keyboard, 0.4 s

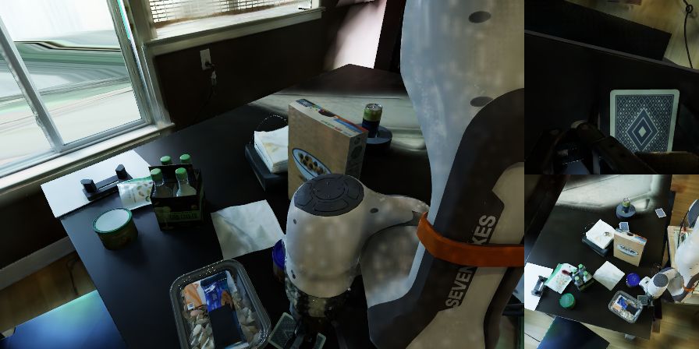R 64 537 234, 0 100 1, -57 1 -82, 76. Camera 545, -2 59 81, 100 4 0

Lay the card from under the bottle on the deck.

> r1 x14
